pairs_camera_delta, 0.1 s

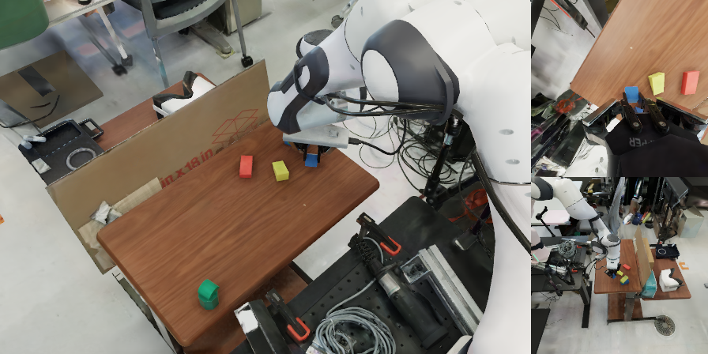R 112 -50 1192, 2 62 78, -99 -11 11, 29. Camera 972, 0 -61 -79

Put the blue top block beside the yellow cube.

position x=+2 y=+20 z=+8 rotation rx=+1.2 ry=+2.9 rz=+5.4 grip=-28
